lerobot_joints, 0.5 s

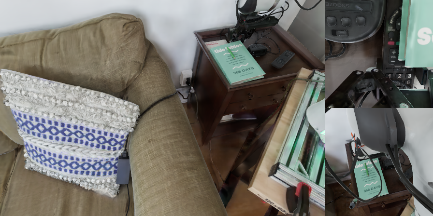R joints -37 41 -1 -122 3 162 -2, 428 -338 17, 0 1 -100, 62 78 1, 51. Camera 245 542 593, 35 -45 -82, -79 -61 0
{"j1.pos": -37.5, "j2.pos": 40.7, "j3.pos": -0.7, "j4.pos": -121.9, "j5.pos": 2.9, "j6.pos": 162.1, "j7.pos": -2.2, "grip.pos": 58}

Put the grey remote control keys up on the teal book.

{"j1.pos": -37.1, "j2.pos": 40.1, "j3.pos": -0.9, "j4.pos": -121.4, "j5.pos": 3.1, "j6.pos": 166.2, "j7.pos": -1.9, "grip.pos": 12}
